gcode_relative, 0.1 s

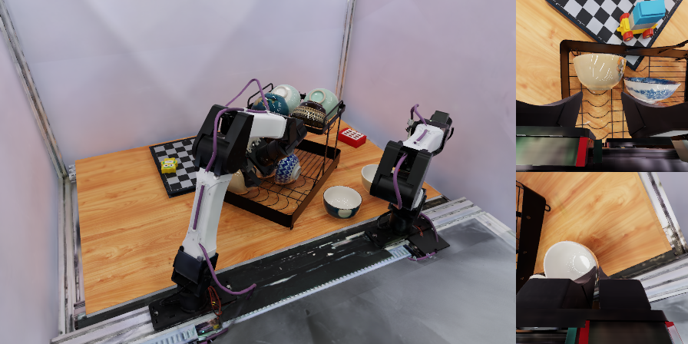R 131 -396 88, 61 -15 -78, -48 -85 -21, 5. L 303 21 102, 66 33 -67, 57 -81 16, 80. Camera -548 381 775, 74 -33 -58, -40 -92 0

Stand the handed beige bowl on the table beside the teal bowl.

T1 G91 G1 X0.4 Y-0.6 Z-1.3 A-0.3 B-0.1 C0.2 S0.0
T2 G91 G1 X1.1 Y-0.3 Z-2.8 A0.0 B0.0 C0.0 S80.4
